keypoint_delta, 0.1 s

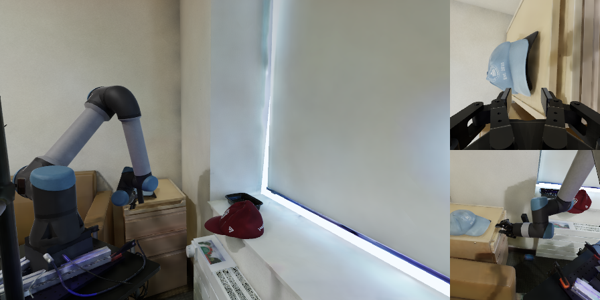R -539 467 1304, -15 31 94, 21 94 -27, 40. Camera 530, 0 13 99, 100 -2 0

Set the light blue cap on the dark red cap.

R480468516498545491501529478
